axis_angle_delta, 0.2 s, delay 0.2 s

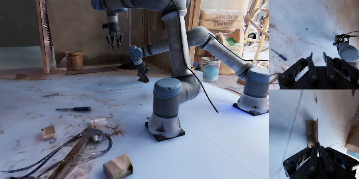R 721 62 41, 17 -48 -86, 30 -81 51, 4. L 629 351 327, 3 -9 -99, 34 -93 10, 42. Camera -551 666 447, 87 -34 -35, -36 -93 0

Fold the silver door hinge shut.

right position: 0.0 0.1 -0.2; rotation: -0.94 -0.33 0.00 1.6; gripper: 0.0
left position: 0.0 0.0 0.0; gripper: 4.2
